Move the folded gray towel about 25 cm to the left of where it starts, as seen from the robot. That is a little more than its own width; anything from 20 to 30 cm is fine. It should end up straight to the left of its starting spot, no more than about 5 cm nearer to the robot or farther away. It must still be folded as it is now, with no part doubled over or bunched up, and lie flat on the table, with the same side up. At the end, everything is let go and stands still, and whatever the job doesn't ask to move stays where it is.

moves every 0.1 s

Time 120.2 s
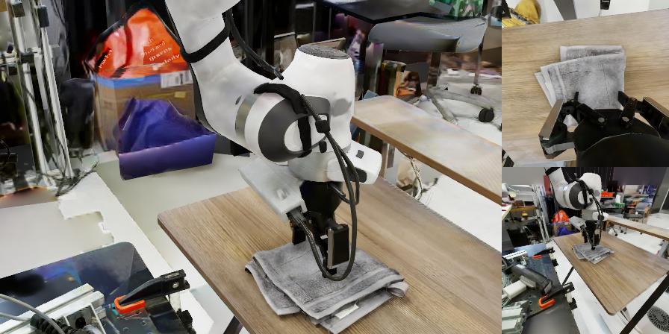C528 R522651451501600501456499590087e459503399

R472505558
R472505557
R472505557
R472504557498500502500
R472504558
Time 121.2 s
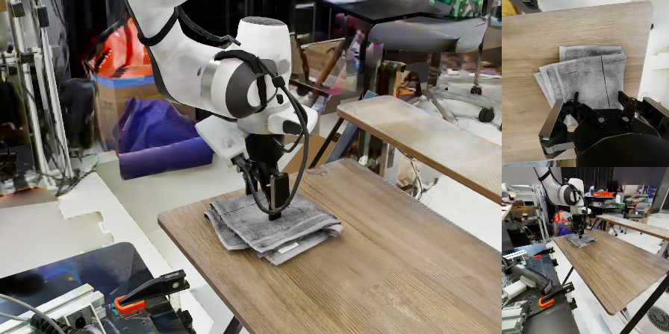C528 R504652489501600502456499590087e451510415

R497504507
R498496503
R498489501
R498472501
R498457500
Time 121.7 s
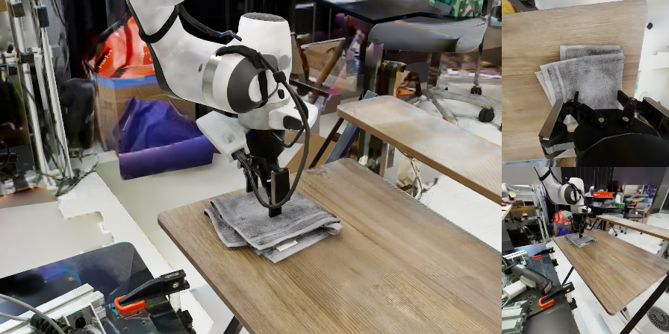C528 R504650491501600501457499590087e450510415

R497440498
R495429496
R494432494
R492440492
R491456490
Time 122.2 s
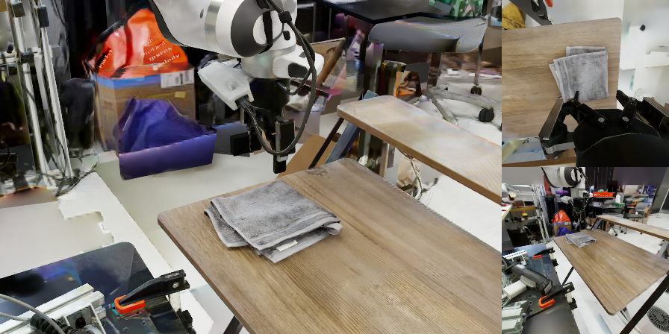C528 R506628493501600502457499590087e446501409

R491470489
R491483489
R491491489
R491495490
R492496490
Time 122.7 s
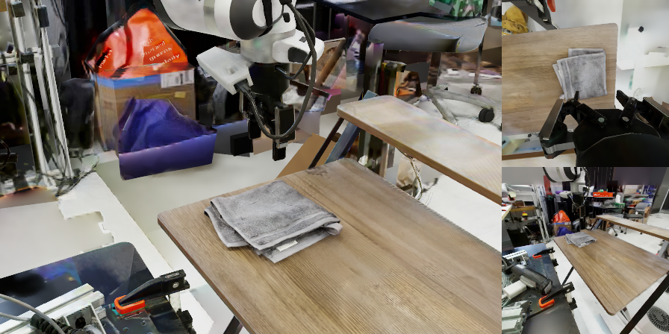C528 R505623492501600502457499590087e445498407

R492495491
R493494492
R494494493
R496495494
R498497496
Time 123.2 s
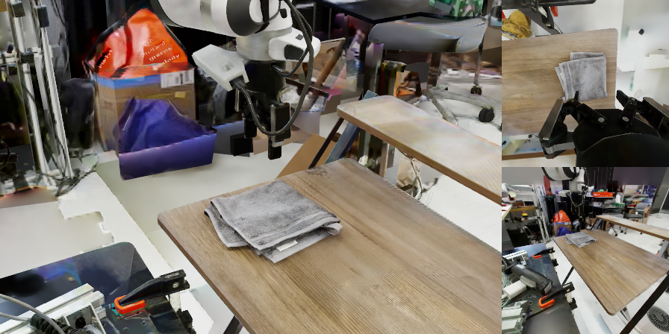C528 R503622490500600500456500590087e444497406

R500499497
R501501499
R502502500
R502501501
R501501502
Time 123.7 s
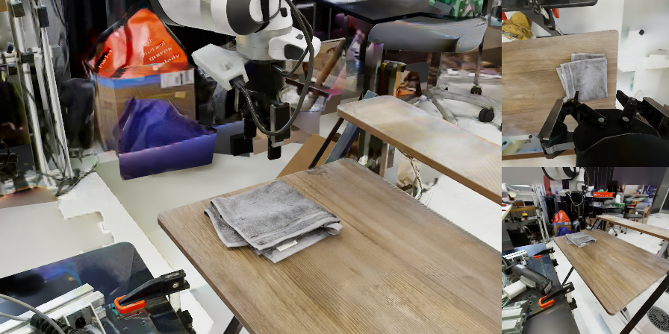C528 R503622489499600500457500590087e444496405

R501501502
R501501502
R501501502
R501501502
R501501502
R501501502
R501501502
R501501502
R501501502
R501501502
R501501502
R501501502
R501501502
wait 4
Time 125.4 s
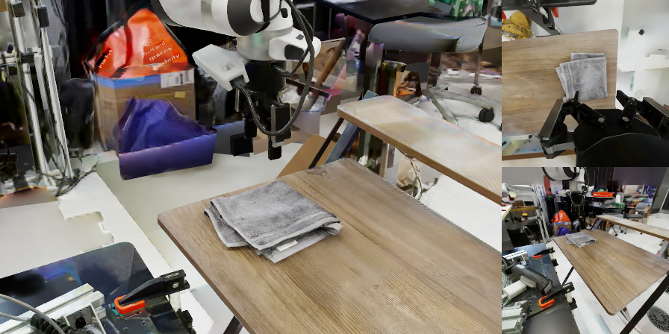C528 R503622490499600500457500590087e444497406

hold
hold
hold
hold
hold
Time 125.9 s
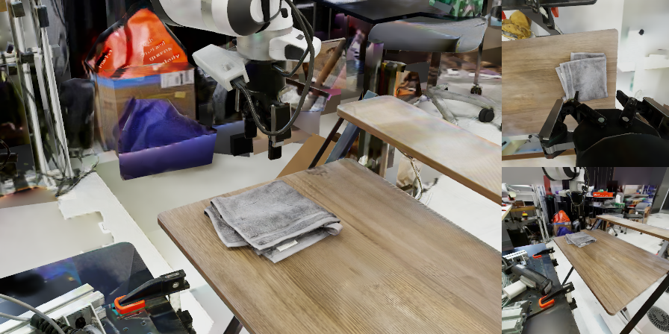C528 R503622490499600500457500590087e444497406

done
